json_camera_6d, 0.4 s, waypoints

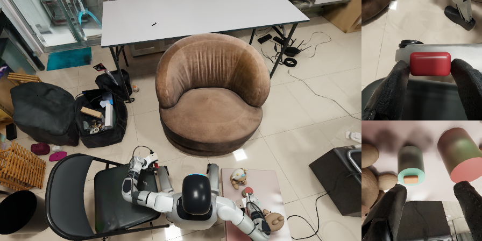R 438 491 1155, 34 39 86, -20 -86 46, 49. L -163 292 1207, 54 35 76, 39 70 -60, 39. Camera 1637, -1 -57 -82
{"right": {"position": [0.438, 0.491, 1.155], "rotation": [-0.921, 0.327, 0.212, -0.199, -0.863, 0.465], "gripper": 0.049}, "left": {"position": [-0.163, 0.292, 1.207], "rotation": [0.744, -0.625, -0.237, 0.394, 0.696, -0.600], "gripper": 0.039}}

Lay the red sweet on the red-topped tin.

{"right": {"position": [0.360, 0.429, 1.151], "rotation": [-0.956, 0.285, -0.066, -0.291, -0.951, 0.104], "gripper": 0.050}, "left": {"position": [-0.064, 0.269, 1.169], "rotation": [0.466, -0.690, -0.554, 0.244, 0.702, -0.669], "gripper": 0.000}}
